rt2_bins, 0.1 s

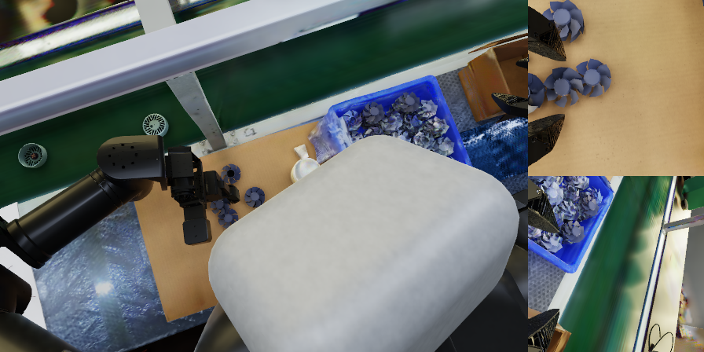R 267 -548 198, 69 41 -59, 49 -87 -2, 92. L 234 129 18, -23 -7 -97, 16 98 -11, 67. Camera 144 38 847, 14 -5 -99, -34 -94 0

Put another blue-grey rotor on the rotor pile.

0 128 128 128 128 128 128 0 128 128 128 128 128 128 68
